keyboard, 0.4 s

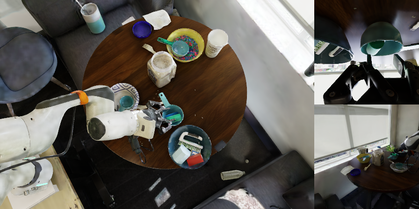R 53 884 226, 68 67 29, -40 1 92, 47. Camera 968, 0 96 29, 100 0 0

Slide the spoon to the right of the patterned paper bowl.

> a46 f13 w32 k7 e3 j21 x1
